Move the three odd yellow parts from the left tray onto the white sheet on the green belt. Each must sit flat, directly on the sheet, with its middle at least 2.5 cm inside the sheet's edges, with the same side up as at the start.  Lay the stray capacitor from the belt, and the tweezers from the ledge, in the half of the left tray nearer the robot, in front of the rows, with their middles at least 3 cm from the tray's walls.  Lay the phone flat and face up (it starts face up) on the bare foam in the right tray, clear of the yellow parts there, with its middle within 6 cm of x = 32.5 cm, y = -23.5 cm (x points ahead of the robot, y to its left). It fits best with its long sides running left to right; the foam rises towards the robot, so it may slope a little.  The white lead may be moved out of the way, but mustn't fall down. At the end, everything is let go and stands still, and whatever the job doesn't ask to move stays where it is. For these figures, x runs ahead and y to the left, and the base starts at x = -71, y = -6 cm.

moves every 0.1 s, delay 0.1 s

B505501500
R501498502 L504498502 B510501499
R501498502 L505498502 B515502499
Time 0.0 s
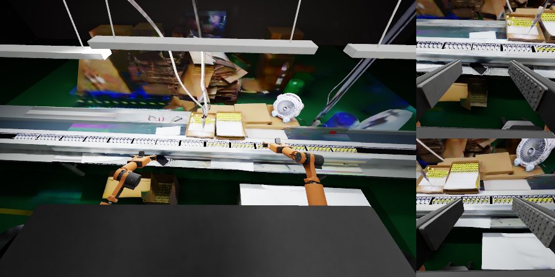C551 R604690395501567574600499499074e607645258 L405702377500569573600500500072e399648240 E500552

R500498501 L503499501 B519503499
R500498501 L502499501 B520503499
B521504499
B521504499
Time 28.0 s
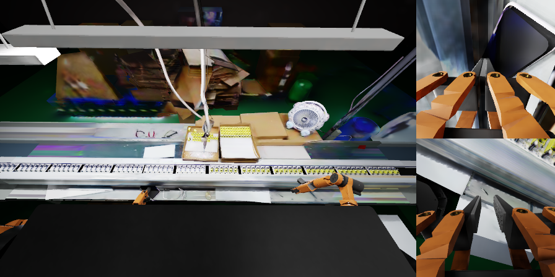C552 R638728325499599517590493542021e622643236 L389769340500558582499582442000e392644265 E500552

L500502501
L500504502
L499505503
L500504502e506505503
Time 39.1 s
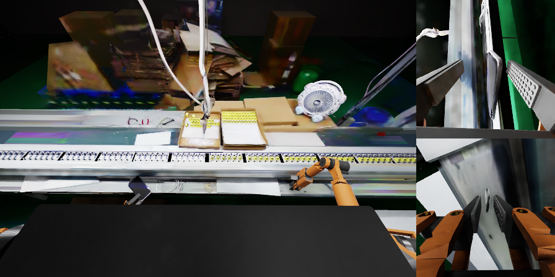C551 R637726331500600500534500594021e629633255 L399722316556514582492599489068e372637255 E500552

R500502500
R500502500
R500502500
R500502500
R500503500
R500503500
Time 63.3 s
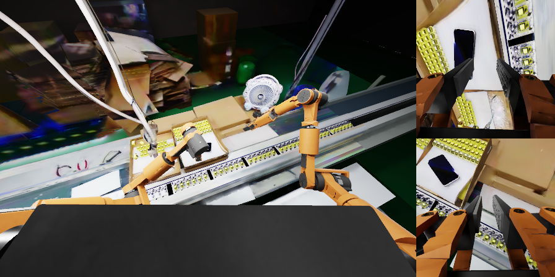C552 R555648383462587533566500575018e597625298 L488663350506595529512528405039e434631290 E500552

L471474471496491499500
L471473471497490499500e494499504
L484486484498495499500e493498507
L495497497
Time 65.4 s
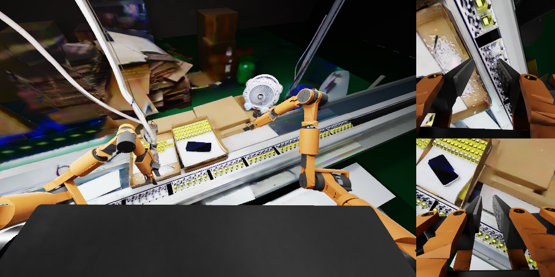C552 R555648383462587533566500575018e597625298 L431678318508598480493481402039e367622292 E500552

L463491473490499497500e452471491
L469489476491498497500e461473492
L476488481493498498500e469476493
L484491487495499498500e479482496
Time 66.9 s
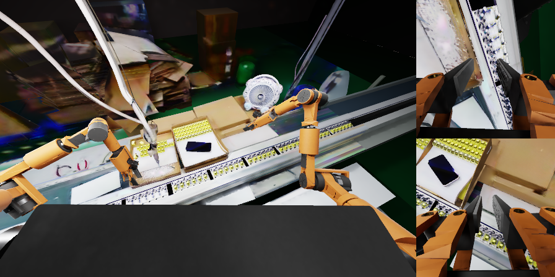C552 R555648383462587533566500575018e597625298 L410679329514597478508477403039e346606291 E500552

L454518591515487507500e505490514
L452512578513489507500e504491513
L456508562510491507500e504492511
L472504536506495505500e503495507
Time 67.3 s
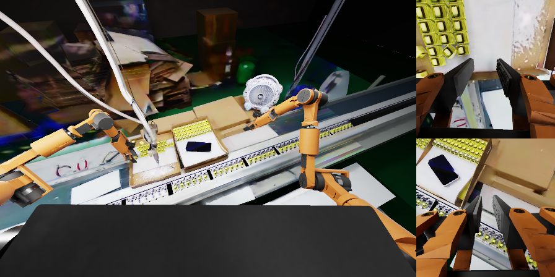C552 R555648383462587533566500575018e597625298 L390685362506600499525497403039e347603296 E500552

L489501514503498502500e501498502
L498500503
hold
hold
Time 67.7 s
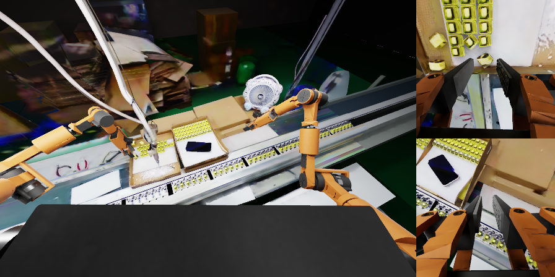C552 R555648383462587533566500575018e597625298 L388685366504600502527500404039e348602297 E500552

hold
L501502501500500500511
L501504501500500499511
L500506501500500499509
L500504501
L500504501
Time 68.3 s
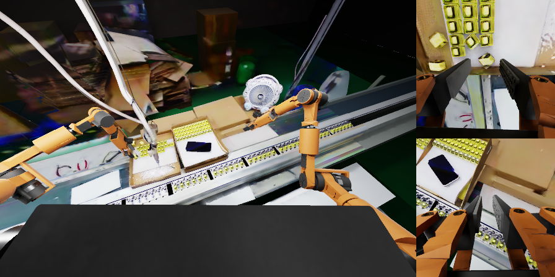C552 R555648383462587533566500575018e597625298 L388687367505600502527501404048e348602297 E500552

L500505501
L500506500
L501504500
L501504500
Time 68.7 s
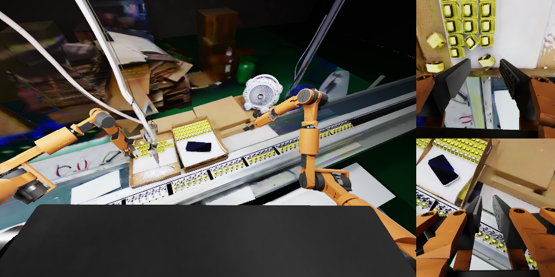C552 R555648383462587533566500575018e597625298 L388688367505600502527500404048e349603297 E500552

L500505500
L500504500
L500504500
L500505500
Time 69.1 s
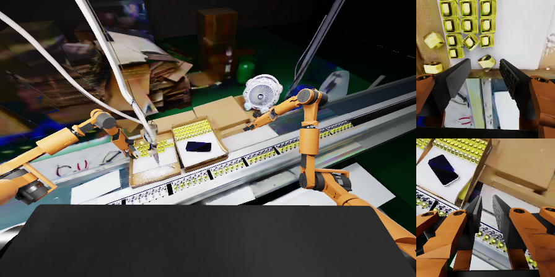C552 R555648383462587533566500575018e597625298 L388690367505600502527501404048e349604297 E500552

L501506500
L501506500
L500506500
L500506500
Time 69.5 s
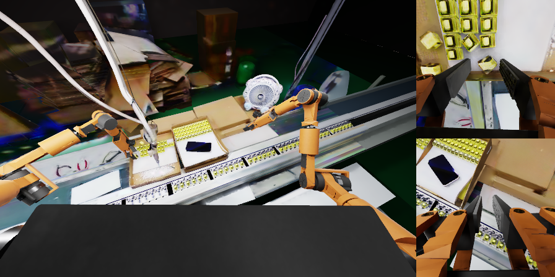C552 R555648383462587533566500575018e597625298 L388692368505600502527501404048e350604297 E500552

L500506500
L500506500
L501506500
L501505500
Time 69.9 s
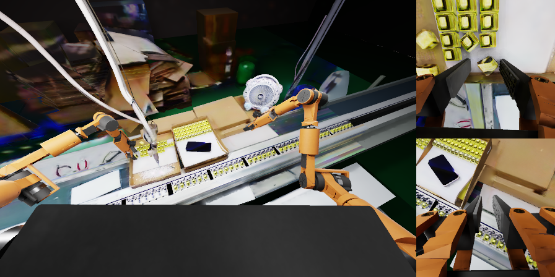C552 R555648383462587533566500575018e597625298 L388694368505600502527501404048e350605296 E500552

L500503500
hold
L500501500500500500495
L500501500500500500495
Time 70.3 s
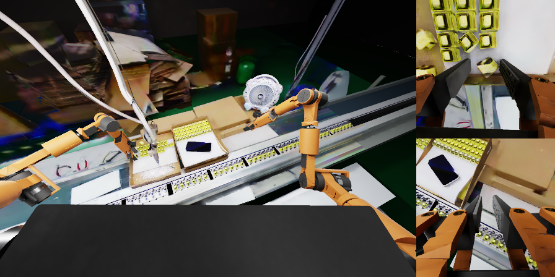C552 R555648383462587533566500575018e597625298 L388695368505600502527501404048e351606296 E500552

L500500500500500500495
L500500500500500500492
L500500500500500500492
L500500500500500500492
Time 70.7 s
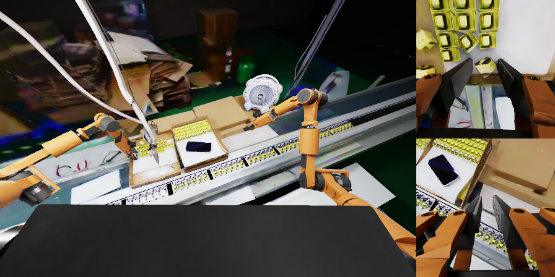C552 R555648383462587533566500575018e597625298 L388695368505600502527501404037e351606296 E500552

L500501499500500500492
L500500500500500500495
L500500500500500500492
L500501500500500500495
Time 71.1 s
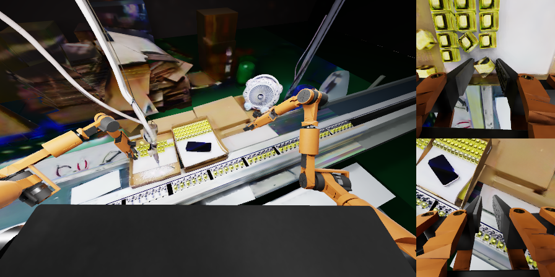C552 R555648383462587533566500575018e597625298 L388695368505600502527501404036e351606296 E500552

L500500500500500500495
L500500500500500500506
hold
hold
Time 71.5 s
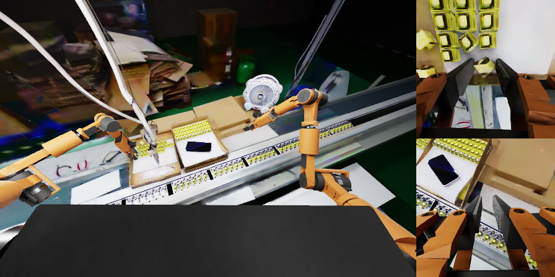C552 R555648383462587533566500575018e597625298 L388695368505600502527501404036e350605296 E500552

hold
L500489500
L499479499
L496479498
L494482497500498500500
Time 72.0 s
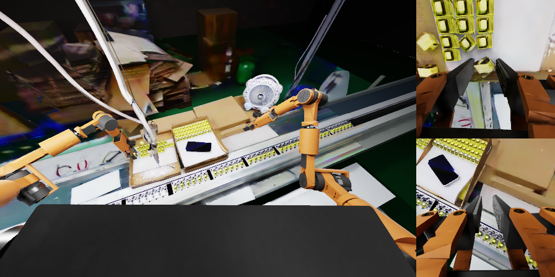C552 R555648383462587533566500575018e597625298 L388690366505600502526500403036e348604296 E500552

L489484492500494500500
L485484487500492500500
L477481481500489500500
L472477477500487500500
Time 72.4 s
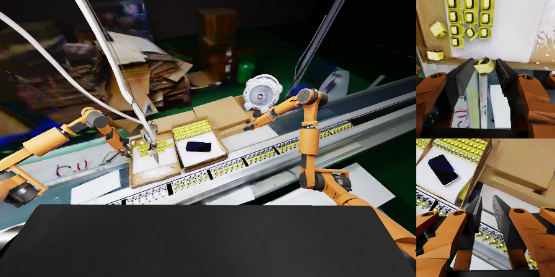C552 R555648383462587533566500575018e597626298 L382681362505600503538501408036e342599291 E500552

L469475476500486500500
L471476476499486500500
L482487485499492501500
L495497495
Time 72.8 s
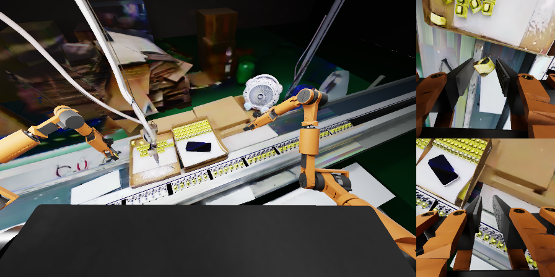C552 R555648383462587533566500575018e597626298 L370672354504600503554501416036e333594283 E500552

hold
hold
L498504499500498499500e499502496
L494511493500495498500e497507488
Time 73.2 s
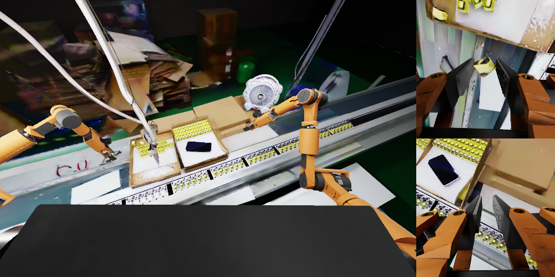C552 R555648383462587533566500575018e597626298 L371674353505600503556500417036e331595279 E500552

L487522485499491497500e496513477
L478530477499488496500e494517468
L470535470498485497500e493518459
L461536463498483498500e493515454
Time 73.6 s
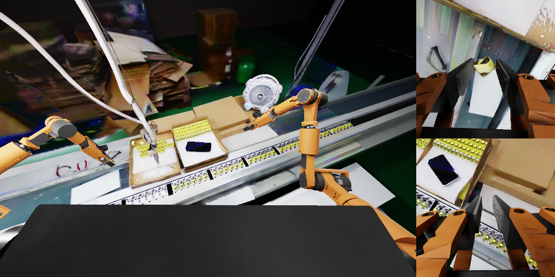C552 R555648383462587533566500575018e597626298 L363684345509600503568496427036e329600269 E500552

L455534459499482499500e492511449
L452530457499483501500e493506450
L450526456499484503500e494502453
L451519458499486504500e495498457
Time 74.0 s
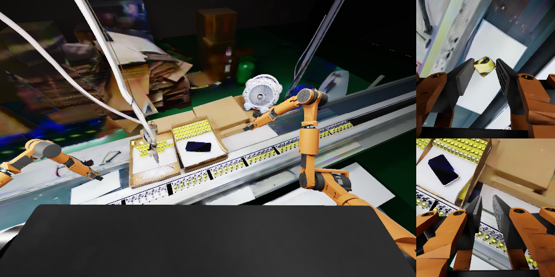C552 R555648383462587533566500575018e597626298 L342696328507600505585496447036e326603249 E500552

L457513463499489504500e496495464
L467508472500491503500e497495473
L480504483500495502500e498496484
L493501494e499499495
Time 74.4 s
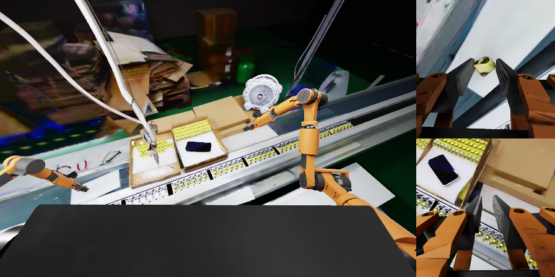C552 R555648383462587533566500575018e597626298 L328700317502600505591500458036e325602237 E500552

L499500499
hold
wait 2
L500505500
L500509500
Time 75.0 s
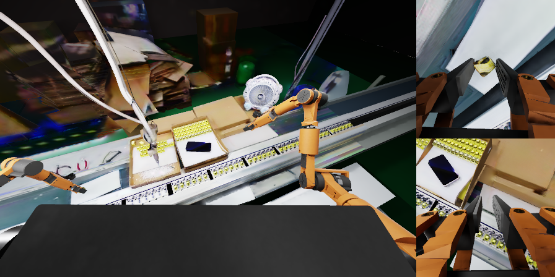C552 R555648383462587533566500575018e597626298 L327700317501600505591501459036e325602237 E500552

L500510501
L500510501
L500510501
L501510501
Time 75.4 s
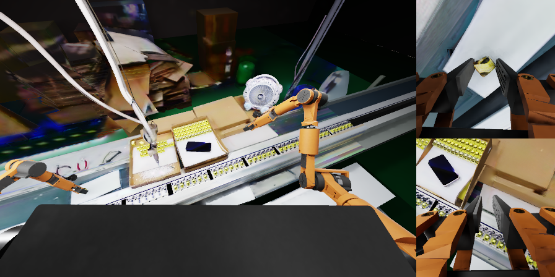C552 R555648383462587533566500575018e597626298 L327704317501600505591501459036e326603237 E500552

L500510501
L500510501
L500506500
hold
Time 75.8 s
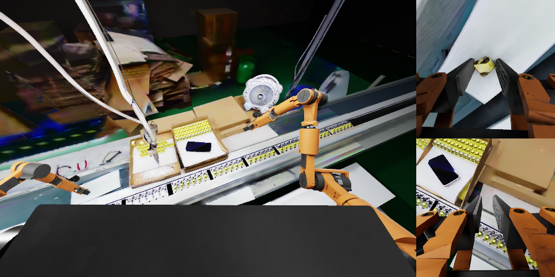C552 R555648383462587533566500575018e597626298 L327708317501600505591501459036e327605238 E500552

L500500500500500500514
L500500501500500500513
L500500501500500500510
hold
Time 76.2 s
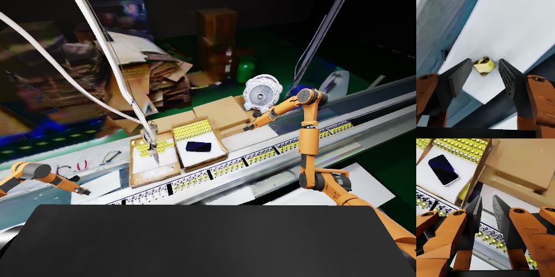C552 R555648383462587533566500575018e597626298 L327708317501600505591501459047e327605238 E500552

hold
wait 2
L500488500
L499476499
L495477501500496500495
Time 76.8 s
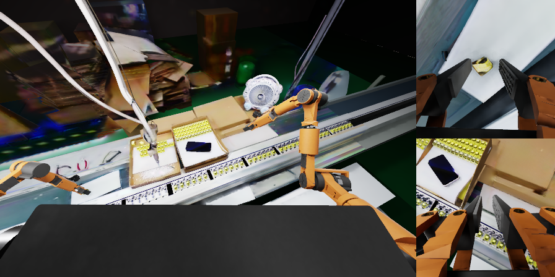C552 R555648383462587533566500575018e597626298 L327703317502600505591501458047e326604238 E500552

L493483503499493500495
L488484509499489500495
L483484514499484500492
L481483516499482500492
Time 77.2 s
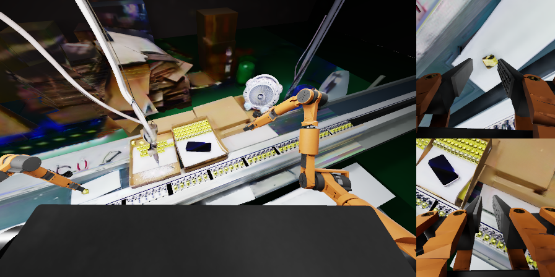C552 R555648383462587533566500575018e597626298 L321695321501600504598500478037e324600241 E500552

L481483517499483500492
L490491510500491500500
L498497504
hold
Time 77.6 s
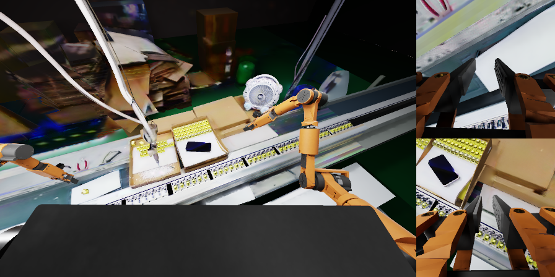C552 R555648383462587533566500575018e597626298 L317691325500600504599501490032e324599245 E500552

hold
L499501500500498500500e500500501
L498503502499491499500e499499505
L495506505499484499500e499497511
L493507508499479499500e499496514
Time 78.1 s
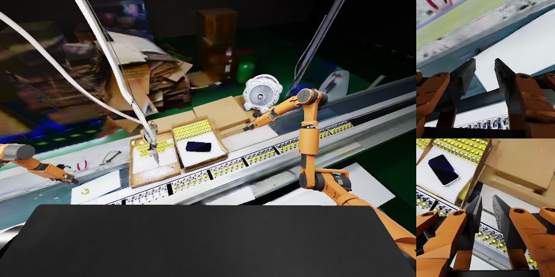C552 R555648383462587533566500575018e597626298 L317693325501600503600499503032e324599247 E500552

L491507508498475500500e499495516
L490506508498475500500e499495517
L490505508499478500500e499495515
L491504506499481501500e499495512
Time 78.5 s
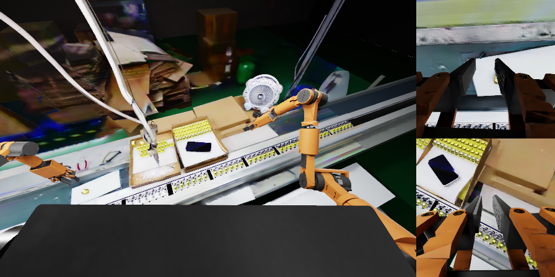C552 R555648383462587533566500575018e597625298 L312696328500600500591500541032e323597253 E500552

L494502504499489501500e500497508
L497500502500496500500e500499503
hold
hold
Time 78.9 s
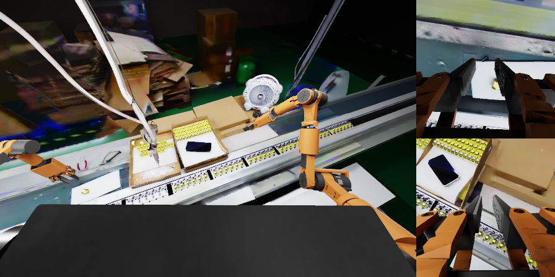C552 R555648383462587533566500575018e597625298 L312696329500600500588500547032e323596255 E500552

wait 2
L500503501
L499505501
L499505501
L500504501
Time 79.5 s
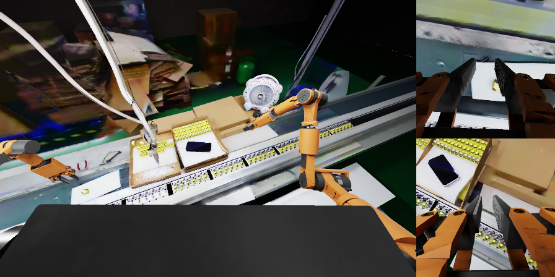C552 R555648383462587533566500575018e597625298 L311698329500600500588500548032e323597255 E500552

L499504501
L498505501
L499505501
L499503500
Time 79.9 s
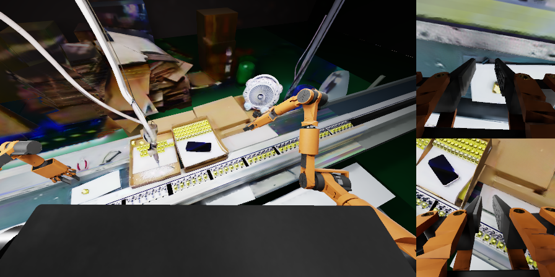C552 R555648383462587533566500575018e597625298 L310699330500600500588500548032e324597256 E500552

L499504500
L499505501
L499505501
L499503501
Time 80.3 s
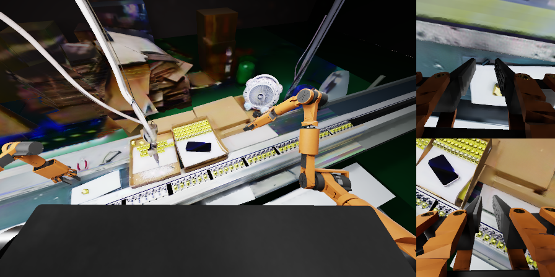C552 R555648383462587533566500575018e597625298 L310701330500600500588500548032e325598257 E500552

L499504501
L499505501
L499506501
L499504501
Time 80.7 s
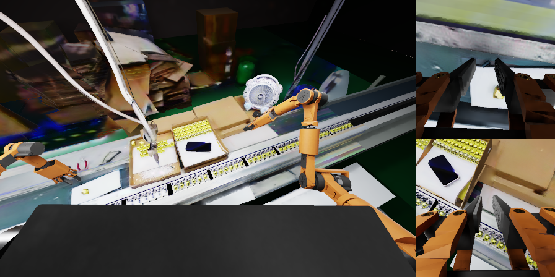C552 R555648383462587533566500575018e597625298 L310703330500600500588500548032e325599257 E500552

L500503501
L499504501
L499506501
L499504501
